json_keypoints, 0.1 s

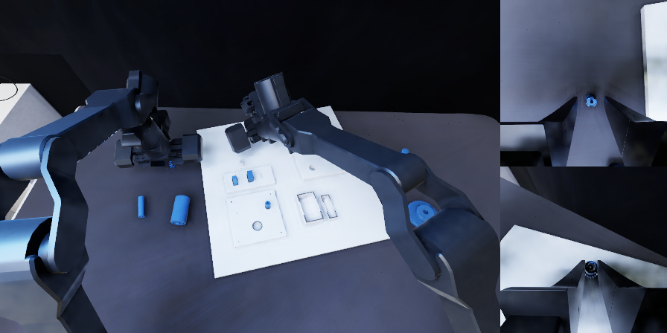R 557 100 32, 63 39 -67, 53 -85 0, 12. L 443 305 21, 20 3 -98, 12 -99 0, 32. Camera 118 70 538, 52 6 -85, 5 -100 -4
{"right": {"points": [481.4, 53.1, 112.8, 548.4, 113.8, 32.3, 565.1, 86.9, 32.2]}, "left": {"points": [418.7, 302.1, 138.1, 446.2, 279.3, 20.5, 440.0, 331.4, 20.7]}}

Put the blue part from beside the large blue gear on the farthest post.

{"right": {"points": [482.1, 53.1, 112.7, 538.6, 130.4, 32.1, 576.1, 70.2, 31.9]}, "left": {"points": [418.7, 302.1, 138.1, 444.5, 293.9, 20.6, 441.7, 316.8, 20.6]}}
